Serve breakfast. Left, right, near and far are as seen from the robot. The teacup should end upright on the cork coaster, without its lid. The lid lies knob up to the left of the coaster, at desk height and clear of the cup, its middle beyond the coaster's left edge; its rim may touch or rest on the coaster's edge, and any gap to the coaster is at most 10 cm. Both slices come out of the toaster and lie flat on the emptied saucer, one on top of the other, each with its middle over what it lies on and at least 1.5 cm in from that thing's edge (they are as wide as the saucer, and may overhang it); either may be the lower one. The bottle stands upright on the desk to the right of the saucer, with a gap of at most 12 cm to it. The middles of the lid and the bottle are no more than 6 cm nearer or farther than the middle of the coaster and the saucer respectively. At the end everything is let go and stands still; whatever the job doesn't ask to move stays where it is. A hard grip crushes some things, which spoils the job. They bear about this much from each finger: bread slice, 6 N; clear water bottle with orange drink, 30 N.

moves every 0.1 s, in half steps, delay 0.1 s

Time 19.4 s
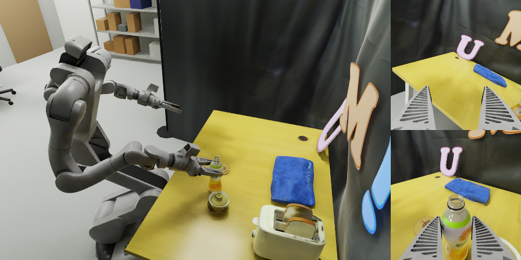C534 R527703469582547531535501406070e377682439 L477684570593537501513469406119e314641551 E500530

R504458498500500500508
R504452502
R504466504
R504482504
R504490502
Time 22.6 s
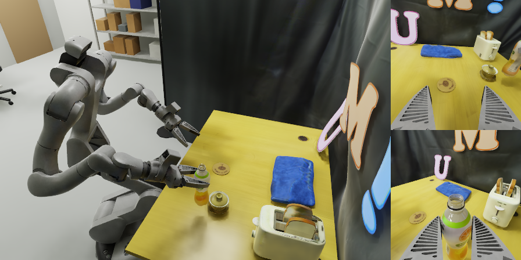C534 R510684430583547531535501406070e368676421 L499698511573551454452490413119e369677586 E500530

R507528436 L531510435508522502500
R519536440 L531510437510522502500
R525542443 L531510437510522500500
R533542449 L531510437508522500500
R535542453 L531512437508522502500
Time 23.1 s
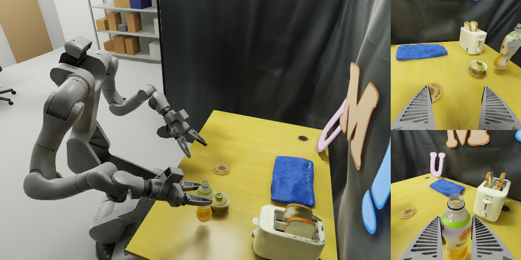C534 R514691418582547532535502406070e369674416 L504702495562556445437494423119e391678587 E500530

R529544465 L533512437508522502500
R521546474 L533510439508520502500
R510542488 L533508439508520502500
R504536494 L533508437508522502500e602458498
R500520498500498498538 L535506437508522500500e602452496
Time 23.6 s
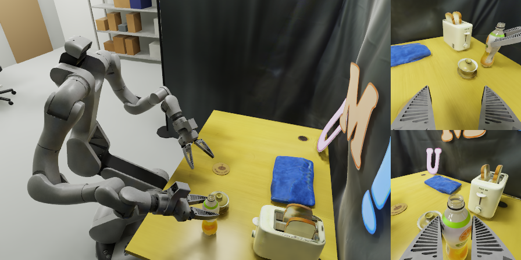C534 R519702411582547532535501406070e372674415 L510708476546562437422496438119e417671585 E500530

R500508496500500500538 L543504443508520498500
R498506496498500500522 L537504439508520500500
R498506498 L537502435508520500500
R486488492 L538500433506520500500
R474474487 L539500435506522500500
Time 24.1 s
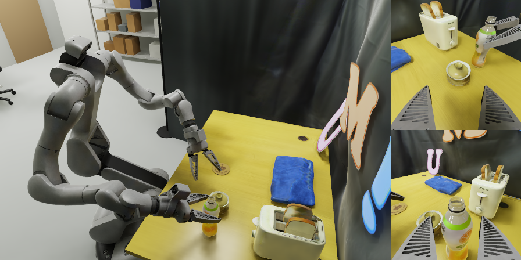C534 R519702411583546532536501407106e372674416 L516712462534568435412498452119e437661580 E500530

R464458487 L535500443506518500500e571434462
R460458491 L535494457504512498500
R464466493 L525494465502510498500
R478486500 L512494478502506500500
R482488500 L508494492
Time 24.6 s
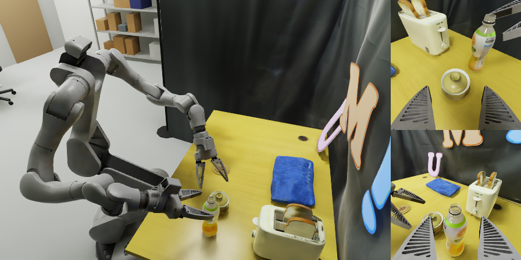C534 R512691408583546532536500407107e367672413 L522713451525571434407499464119e451649572 E500530

R482482496 L502496498
R482484496
R484488498
R486490500
R488492500
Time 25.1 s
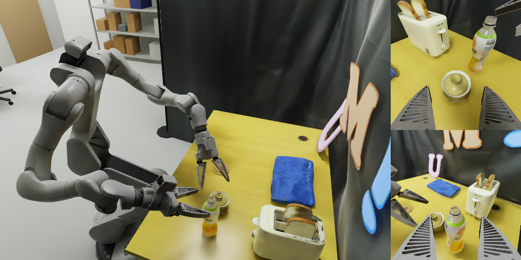C534 R508687406583546532536500407107e366671412 L523713450525571434407499464119e452647571 E500530

R490494500
R490496500
R490496500
R492496500
R492496500
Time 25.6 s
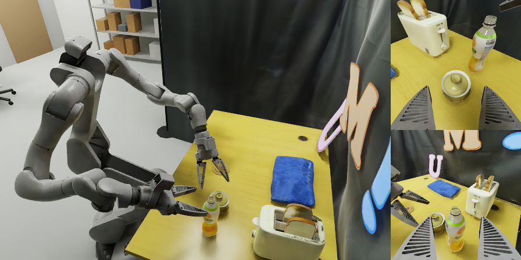C534 R507685406583546532536500407107e365671412 L523713450525571434407499464119e452647571 E500530

R494500500
R496502502
R498504502
R498504502
R498502502
R498502502
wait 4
R514482506500504502496
R530462515498506502500
R546446521498508500491
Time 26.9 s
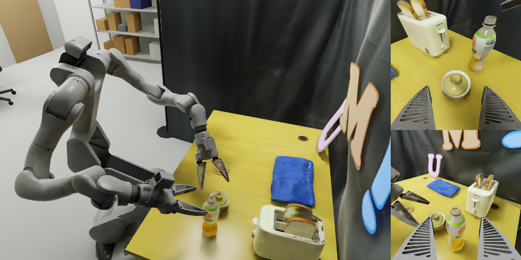C534 R507683407582548530534501406104e367671411 L522713450525571434407499464119e452647571 E500530

R550442521498508498494
R552442519496510498491
R554442517496510498494
R560444515498510498490
R564446511498512498493
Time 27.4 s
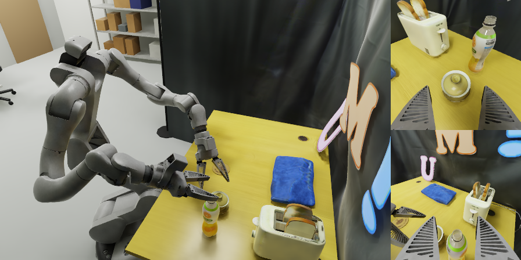C534 R519672412584550522526500403089e384672409 L522713450525571434407499464119e452647571 E500530

R566452509496514498490e579476472
R568456506496514498494
R574472492494516500491e565460459
R578474488494518500494e573466478
R578476484494518498490
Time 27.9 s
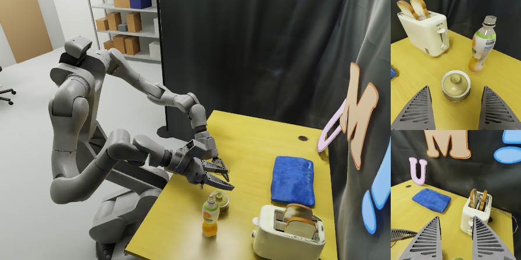C534 R534666415585552512515498401073e402668405 L522713450525571434407499464119e452647571 E500530

R576480484494516498493
R574490490498516498492
R574496490498516498495
R572504486498516498492e540480499 L508522486498500498500e506494492
R570504482498514498495e532474487 L515542472e507494476
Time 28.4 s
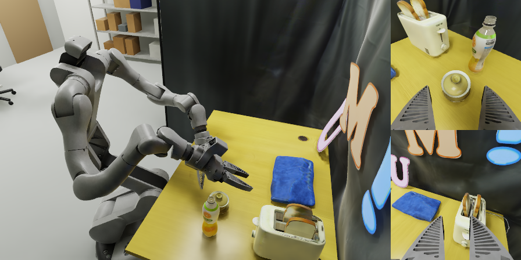C534 R551668414585553498502494400058e418666409 L522714450525571434407499464119e452647570 E500530

R567510469496516498494 L523550466
R569510474496516498500 L521550458
R568512480498516498493e540480507 L517542464
R568512480498516498495e542478505 L513532470
R567510471496516498493 L508516484500502500470
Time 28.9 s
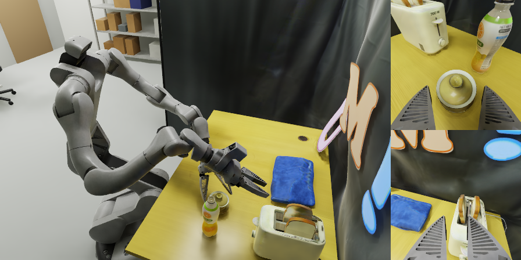C534 R567675410583554487490491401047e427662411 L526726442525571434407500464119e453647562 E500530

R569508474496514498495 L504504492500502500470
R568510480498514498493 L506496498498500498488
R564510483498514498500 L502498498498500498493
R544500491500510498500 L502500498500500500493
R536496493500508498500 L502486500500498500493
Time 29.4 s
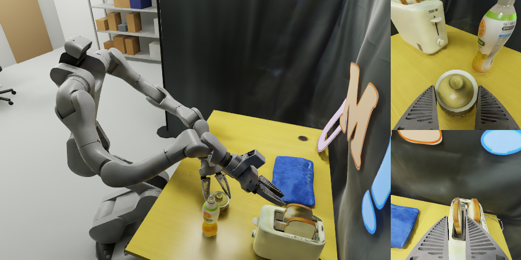C534 R582682406580554476478489403037e437658417 L527727441525571434406500465097e453646560 E500530

R536502489498508498500 L502472500
R536502491498506498500 L500470500
R524496495 L500482502
R512490498 L502482500
R506490498 L502482502
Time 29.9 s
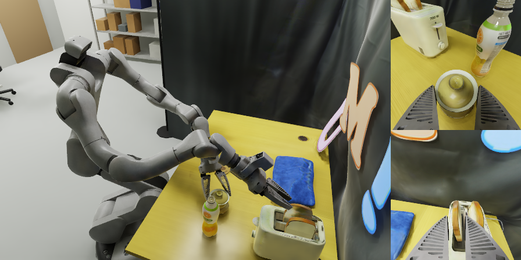C534 R587684404579554472475488404037e441656421 L527723440525571434407500464097e454645561 E500530

R506490498 L502480500
R506490498 L502484502
R506492498 L502486502
R504494500 L502486502
R502496500 L502486500
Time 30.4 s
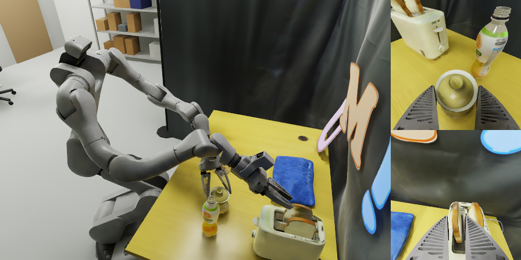C534 R588683404580554472475488404037e442656421 L527719440525571434407500464097e454644561 E500530

L502486500
L500490500
L500494500
hold
hold
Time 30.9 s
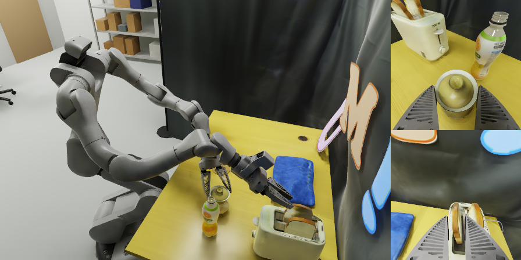C534 R588683404580553472475488404037e442656421 L527717440525571434407500464097e455644562 E500530

hold
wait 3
L503500526
L505502552
L506510570
L504514572
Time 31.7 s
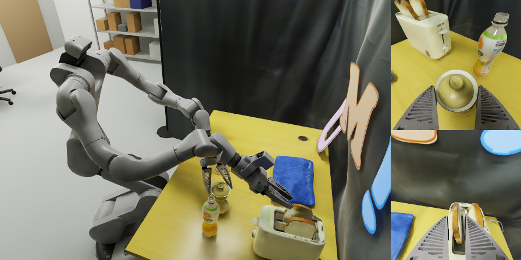C534 R588683404580553472475488404037e442656421 L528717448526570434407500464097e454644568 E500530

L504512572
L504508570
R518508492502504500500 L506510572
R538516487502506498500 L506510572
R548520485502506498500 L504508570
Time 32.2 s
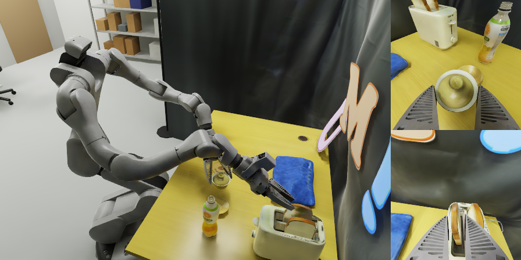C534 R590684403579553471473488404037e443655422 L530718465526571434407500464097e451644580 E500530

R550522483 L504508570
R548522483 L504510570
R548520483 L504510572
R538516487 L504508570
R530510489 L504508572
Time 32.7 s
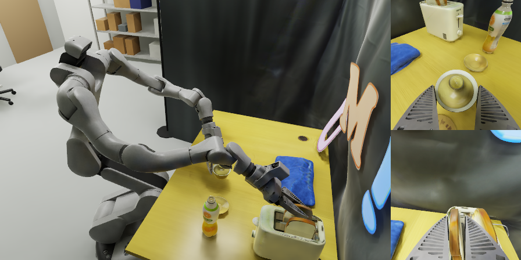C534 R602691399579553469471488405037e451649428 L532719482526571434407500464097e447643592 E500530

R516504494502502500472 L504508570e477502534
R506500498502502500472 L504510570e477502532
R502498502502500498489 L501514568
L504514572
R498482498 L505522552
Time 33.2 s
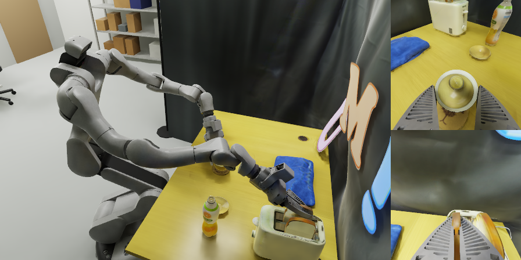C534 R605691398579553469471489405009e454646431 L533720499525570434407500464097e442642600 E500530

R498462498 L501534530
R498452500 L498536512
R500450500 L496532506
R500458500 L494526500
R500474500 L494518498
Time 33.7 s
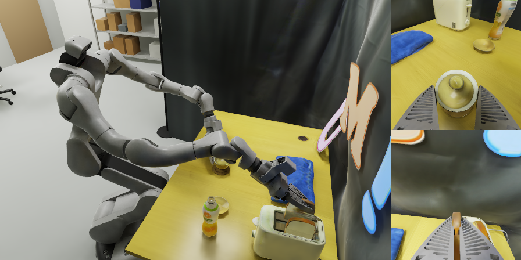C534 R605683398579553469471489405010e455644429 L534725505526570434407500464097e441642602 E500530

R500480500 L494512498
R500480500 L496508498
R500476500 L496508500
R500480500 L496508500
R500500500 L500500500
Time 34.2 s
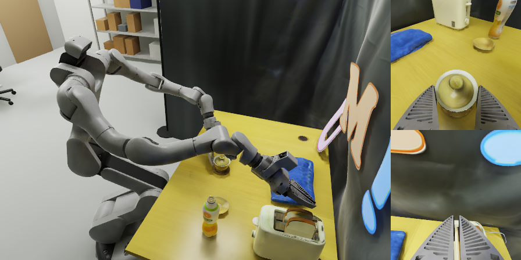C534 R605678398579553469471489405010e456642428 L534727505526571434407500464097e441643602 E500530

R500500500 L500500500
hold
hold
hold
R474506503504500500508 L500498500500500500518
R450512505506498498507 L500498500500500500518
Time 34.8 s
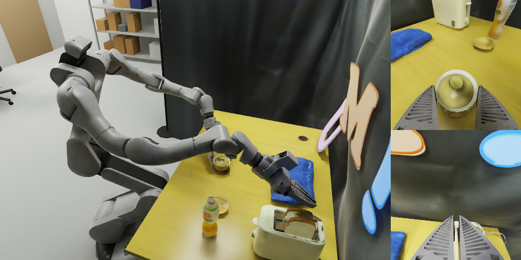C534 R604676398580553470470490405011e455643428 L534727505525571434407500464099e440642602 E500530

R432528502506498500514 L500478500500500500512
R428536502506498502511 L500460500
R432532504506498502513 L502454504500498500487
R440530503506498500509 L502462506500498500487
R462524501504500500505 L502476504500500500495
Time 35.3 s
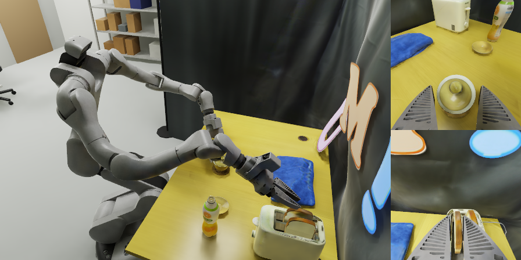C534 R589679399581553475472498404032e444654420 L534720505526571434407500464098e441641603 E500530

R482520500 L502488504500500502460
R494510500 L502494502500500502460
R496506502 L500500502500498502460
R496504502 L498500500500498500466
L498500498498500500474
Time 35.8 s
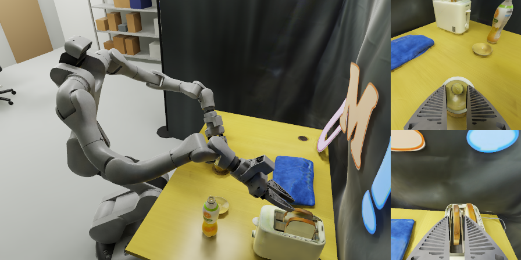C534 R587681399581553475471498404032e440657419 L534718505526571434407500464027e441640604 E500530

L498502500498500502493
L500500502500500500494
L500500502500500500494
L500486500500500500504
L500476500
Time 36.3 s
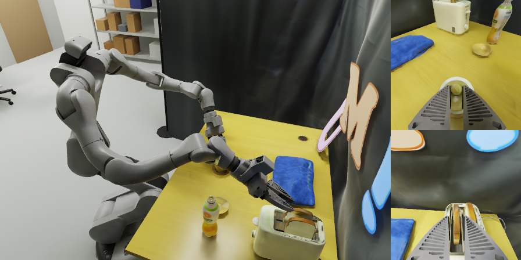C534 R587681399581553475471498404032e440657419 L534718505525571434407500464027e441639604 E500530

L500472500
L502474500
L502478500
L502480500
L500482500
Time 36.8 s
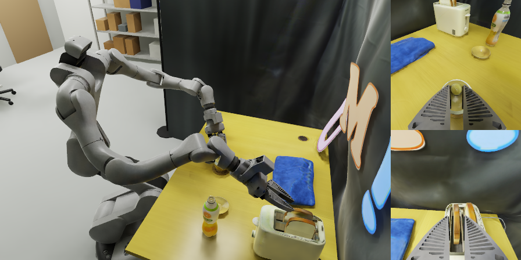C534 R587681399581553475471498404032e440657419 L534714506525571434407500464027e441638605 E500530

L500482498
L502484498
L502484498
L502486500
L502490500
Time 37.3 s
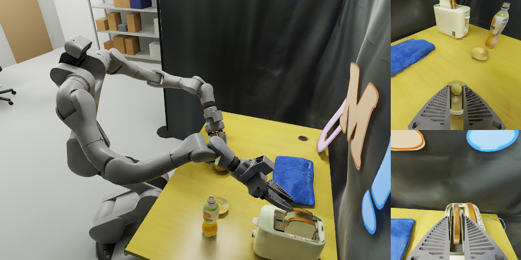C534 R587681399581553475471498404032e440657419 L534711506525571434407500464027e441637605 E500530

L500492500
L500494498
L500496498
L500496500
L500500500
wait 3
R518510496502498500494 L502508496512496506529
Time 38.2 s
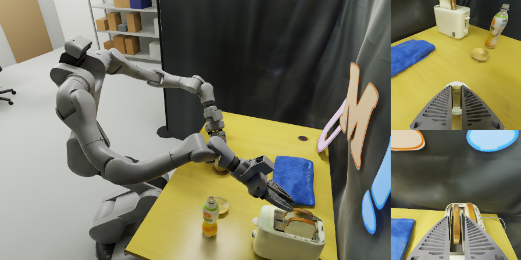C534 R587681399581553475471498404032e440657419 L534710506525571434407500464019e442636605 E500530

R536520491504496498494 L502516492526492511529
R548518483 L508512488532492511515
R548514481 L510506486528494509500
R536504489 L512498492516494504500
R530500491 L512504490508496502500
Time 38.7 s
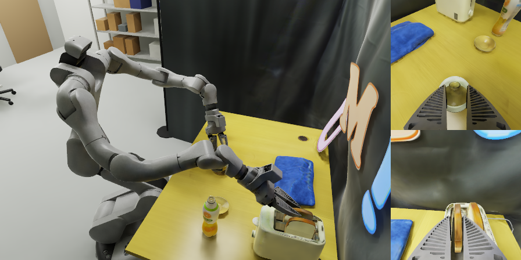C534 R594688398581554478473500404026e444654421 L533715504521584451409499459047e451632595 E500530

R528502491 L510516492506498502500
R528502493 L508518492506500500500
R524498495 L508514494
R518496496 L506510494504498500500
R516496496 L506508496
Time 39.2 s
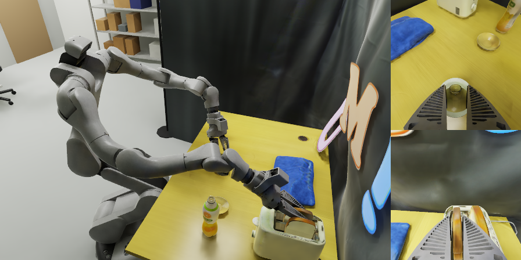C534 R600691396581554478473501404026e448650423 L535718502520587454409499458047e454631590 E500530

R514496496 L504508496
R514496496 L506510498
R514496494 L504510498
R514496496 L504510496
R514494496 L504510496
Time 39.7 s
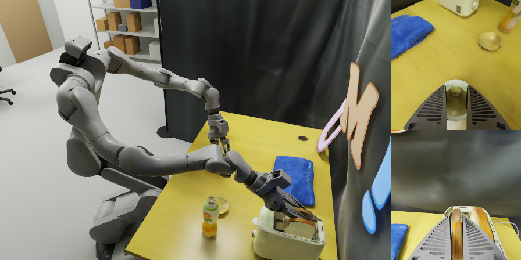C534 R602693396581554478473501404026e450649425 L536720501521587455410499457047e455631588 E500530

R510492498 L502508498e504492500
R506490498 L502504500e502492502
R506490498 L506496504
R504492498 L506498502
R504492498 L504498502
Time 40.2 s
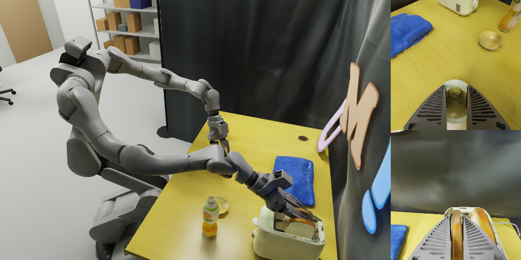C534 R603693395581554477473501404026e451648425 L536721501521587455410499457047e456630588 E500530

R504494500
R502496500
hold
hold
hold
R500500500502498500483 L500500500500500500472
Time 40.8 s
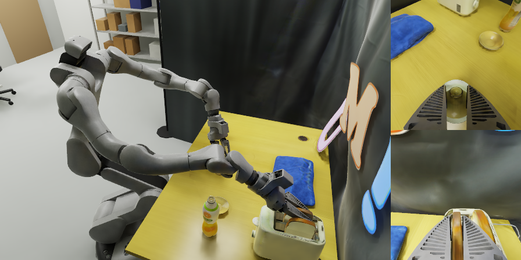C534 R603692395582553477473500404026e451648425 L536721501521587455410499457047e456630588 E500530

R500500500502498500483 L500500500500500500472
R500500496500500500493 L500500500500500500488
L500500500500500500491
L500500500500500500491
L500500500500500500491
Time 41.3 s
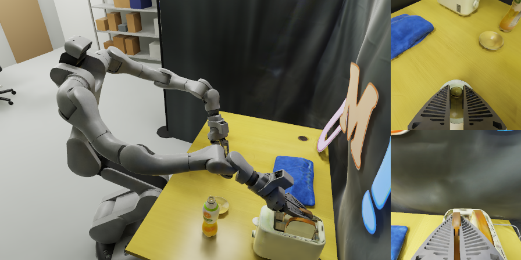C534 R604692395582553478474501404009e451648425 L536721501521587455410500457029e456630588 E500530

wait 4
R500496500 L500492500
R500494500 L500484500
R498490500 L500474500
R498490500 L498468500
R498492498 L500472500
R498494498 L500476500
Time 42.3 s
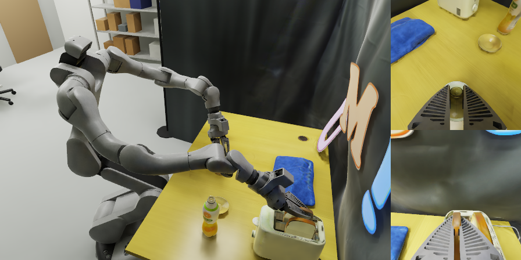C534 R604690395582553478474500403009e451647425 L536716501521587456410500457029e456629588 E500530

R500492498 L498480500
R500492500 L498480500
R498494500 L498484500
R498494500 L500486500
R498496498 L500486500e504480506
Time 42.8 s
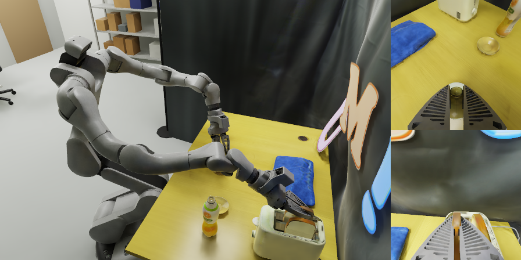C534 R604689395582553478474500403009e451647425 L536712501521587456410500457029e457626589 E500530

R498496498 L498486500e504478506
R498494498 L506484504
R498496500 L502490502
hold
hold
